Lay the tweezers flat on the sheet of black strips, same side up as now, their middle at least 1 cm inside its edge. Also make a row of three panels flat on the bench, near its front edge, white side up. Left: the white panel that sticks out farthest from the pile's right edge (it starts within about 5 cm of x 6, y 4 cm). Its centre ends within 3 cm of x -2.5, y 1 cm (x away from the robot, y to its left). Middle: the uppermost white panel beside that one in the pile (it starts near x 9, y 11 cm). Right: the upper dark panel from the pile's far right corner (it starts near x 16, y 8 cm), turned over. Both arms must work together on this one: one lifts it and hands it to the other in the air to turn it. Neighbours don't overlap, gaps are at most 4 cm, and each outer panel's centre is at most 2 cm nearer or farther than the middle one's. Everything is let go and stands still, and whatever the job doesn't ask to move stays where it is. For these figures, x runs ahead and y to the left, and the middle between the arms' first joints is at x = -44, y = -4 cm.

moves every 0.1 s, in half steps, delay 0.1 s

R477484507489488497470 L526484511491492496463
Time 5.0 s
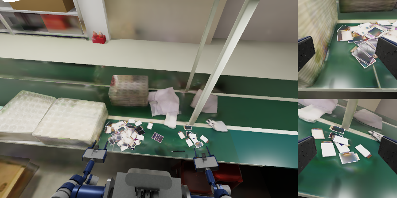C550 R609777354508534594596471502087e615763214 L409782369506539592600502492087e401766231

R452464515479478491470 L553470520479484491463
R445454520478474488489 L560460527478480489486
R447454519478474489500 L560458527480480489500
R448456523479472491500e370582657 L562456528480480489500
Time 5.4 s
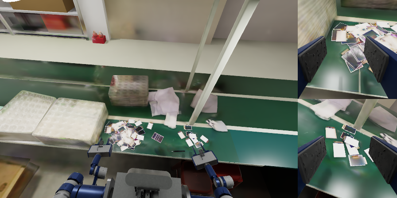C550 R598770357494551586591467526059e620768231 L420775374497553585600496507052e419772247

R467470516489486499500e376558606 L538474516488490493500
R490482507 L512490505e511500524
L502502499
L502502499
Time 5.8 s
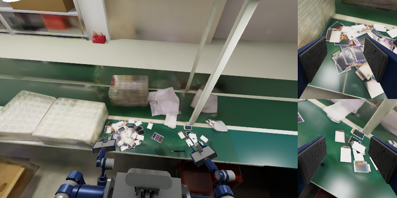C550 R594766359488555583589469534058e607776246 L424772376494558581599493512051e432773259

hold
hold
L507502502e503500503
L522506512496500495500e505500517
L544512523495500489500e508502537
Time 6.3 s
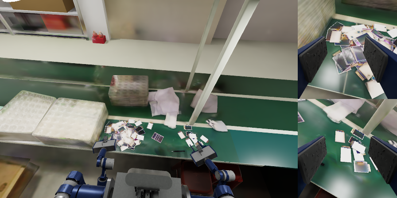C550 R594766359488555583589469534058e607776246 L426772377495559581599492512051e432773262

L564514534492500486500e514500550
L576518543487498485500e520496569
L586518548485498483500e521492581
L591516549482496482500e523484589
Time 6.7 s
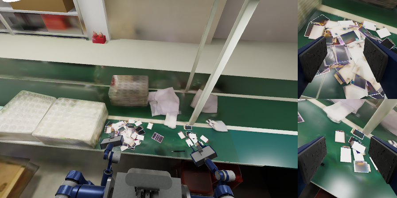C550 R594766359488555583589469534058e607776246 L442776386501566575597482514051e436772275

L593514551480492481500e525476597
L592514545474490482500e526468599
L586510538473488485500e529458602
L574500533473484487500e528448598
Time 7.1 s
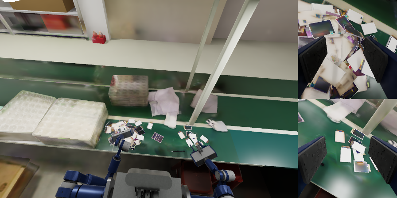C550 R594766359488555583589468534058e607776246 L462780395506578562592472527051e441765296

L563494524470482490500e529440594
L554484516471480494500e527432590
L544478508472476497500e525428580
L533472499473476499500e524426570
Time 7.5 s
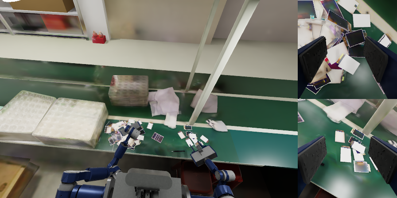C550 R594766359488555583589468534058e607776246 L474779399501590543584476548051e447752314

L525470493475478501500e523428558
L518466489478480504500e520432548
L513468486483482505500e515440537
L509470487487484504500e512452528
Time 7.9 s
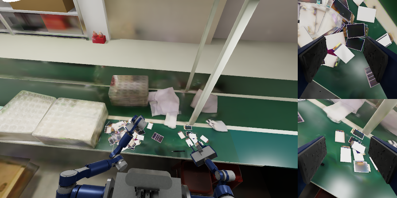C550 R594766359488555583589468534058e607776246 L478773396494596527575487565051e451739325

L503478489490488503500e509464518
L502486493494494502500e505480509
L501494498e501492504
hold
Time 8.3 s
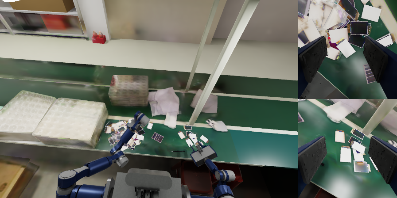C550 R594766359488555583589468534058e607776247 L478770395491597522571491570051e452733328

hold
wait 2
R491496505495494497500
R479490508490488494500
R478484510490486494500
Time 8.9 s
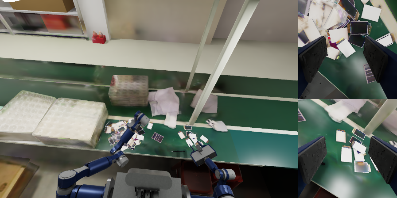C550 R592765359486558580586468539058e609775253 L478770394491597522571491569051e452733328

R482486509491488496500
R479486508490490494500
R477486508490488494500
R478484510488486495500
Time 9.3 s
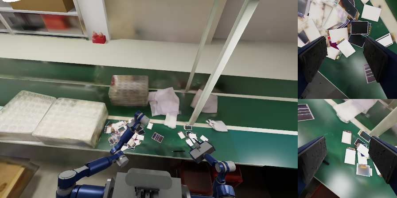C550 R587763361481565574581468549058e613773269 L478770394491597522571491569051e452733328

R482486509490488494500
R482486509491488496500
R479486508488488495500
R477486508488488495500
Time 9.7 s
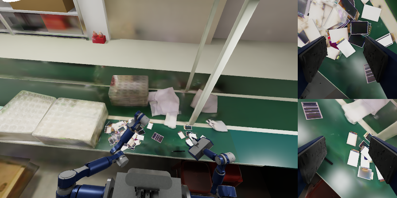C550 R583760363477572565575470559058e615767283 L478770394491597522571491570051e452733328

R479486508491488496500
R481486507491488496500e512468549
R477486508490486494500e510464551
R477486508490486493500
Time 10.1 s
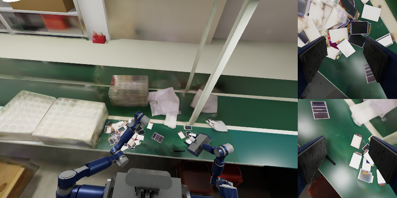C550 R579757364474578557567473569058e616761295 L478770394491597522571491570051e452733328

R481488507490488494500
R482486509491488496500
R477486508488488495500
R477486508488488495500
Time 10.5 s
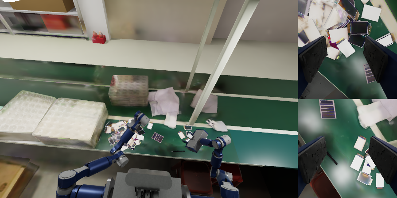C550 R574755366472583548560476576058e615754305 L478770394491597522571491570051e452733328

R479486508491488496500
R483488507491490496500
R485490504491490496500
R485490506493492496500
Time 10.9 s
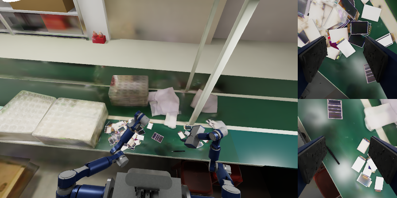C550 R570752367471587539553481583058e613747312 L478770394491597522571491570051e452733328

R487492506495492497500
R488492503495492497500
R488494503493494498500
R490494503496496499500
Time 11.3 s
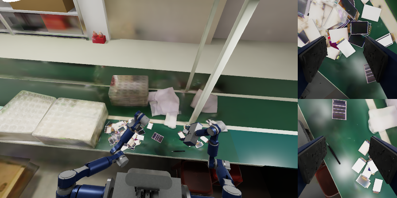C550 R568751368471590533548484586058e611743316 L478770394491597522571491570051e452733328

R493494504498496499500
R493496504495496497500
R492496502495496497500
R492494502498494499500
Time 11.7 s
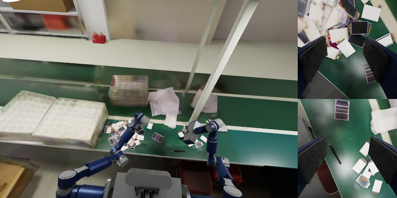C550 R566750369471591529545486588058e610740318 L478770394491597522571491570051e452733328

R492494502498494499500
R492496502496496499500
R492496502496496499500
R492494502496496499500
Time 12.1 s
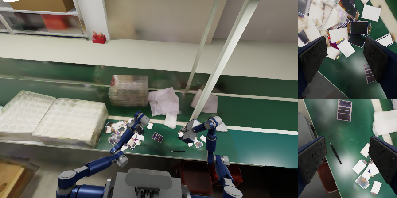C550 R565749370471592526542488590058e609738320 L478770394491597522571491570051e452733328

R492494502495496497500e505482509
R494496502497496497500e507482509
R495496504498496499500
R495496504
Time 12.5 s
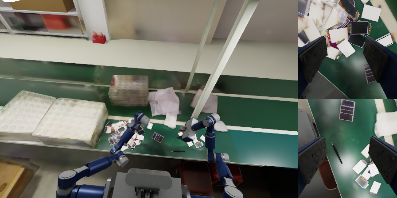C550 R564748370472593522539490592058e609735322 L478770394491597522571491570051e452733328

hold
hold
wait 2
L502508501499496498500e500500500
L512526505497486497500e502496499
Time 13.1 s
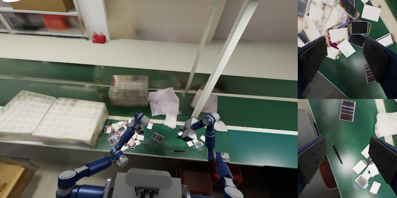C550 R563748370472593522539490592058e609734322 L478770395491597521570491571051e453732328

L523548506494472493500e504492501
L531568506490462488500e506490500
L535582498488456487500e506488500
L538588487487454489500e506488500
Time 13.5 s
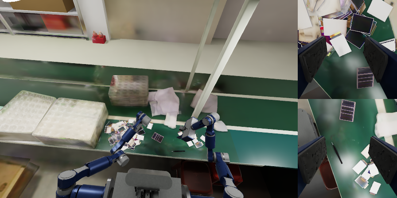C550 R563748370472593522538490592058e609734322 L484785395494599512547492588051e454731328

L538588479487454489500e506488500
L533578476487458491500e506490500
L526560476490468493500e504490501
L517532485495482495500e504496499
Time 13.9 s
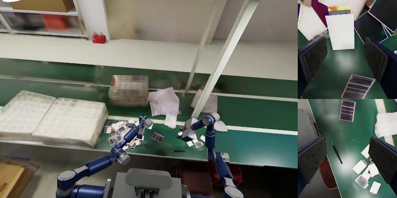C550 R563748370472593522538490592058e609734322 L491802391499600502517498598051e455729328

L506514492498494499500e502496501
hold
hold
hold
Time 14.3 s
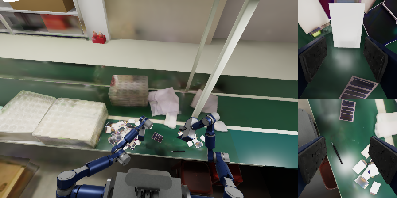C550 R563748370472593522538490592058e609734322 L492803389499600501514499599051e455729328

hold
L502504501
L502508501
L502506499
L502506501
L502510501
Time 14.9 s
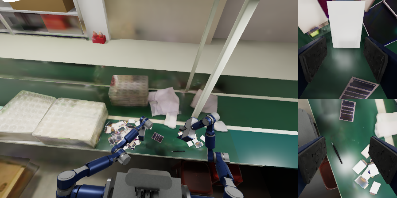C550 R563748370472593522538490592058e609734322 L493805390499600501515499599051e455728328

L502508501
L501508502e500488506
L501508502e500488506
L500504500
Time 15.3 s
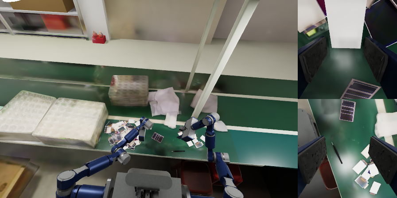C550 R563748370472593522538490592058e609734322 L493807390500600500514500599051e455727329

L500504500
L500510500e498490507
L500506500e498490507
L500504500e498490507
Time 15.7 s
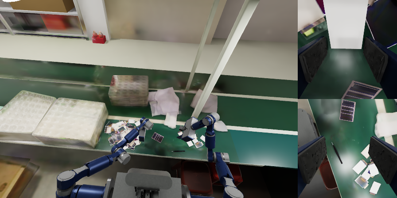C550 R563748370472593522538490592058e609734322 L493808389500600500515500599051e455727329

L500510500e498488509
L500506500e498488509
L500506500e498490507
L500508500e496488509
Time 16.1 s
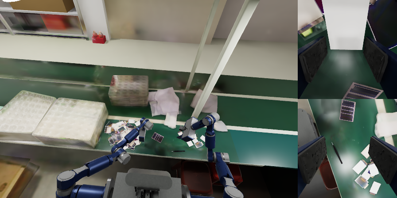C550 R563748370472593522538490592058e609734322 L494809390500600501515499599051e455727329

L500500500
L500500500
L500500500
L499498498
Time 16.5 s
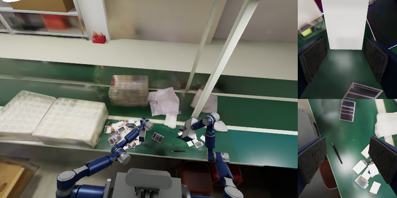C550 R563748370472593522538490592058e609734322 L494809390500600501515499599051e455727329

L498498499
hold
hold
hold
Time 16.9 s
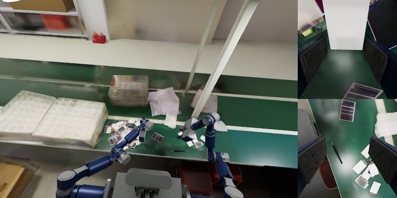C550 R563748370472593522538490592058e609734322 L493809389500600501515499599051e455728328

L500500500500500500481
L500500500500500500481
L500500500500500500490
L500500500500500500490
